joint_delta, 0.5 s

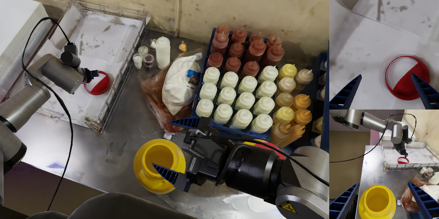R joints -48 -77 44 -137 81 -31 61, 282 20 373, 11 88 -47, 99 -9 8, 101. L joints -41 51 -36 -57 41 52 47, 524 461 76, 43 25 -87, 47 -88 -1, 101. Camera 133 -23 925, 39 13 -91, 31 -95 0

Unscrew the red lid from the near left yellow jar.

R492499503503490496547501 L503506502488501506495501
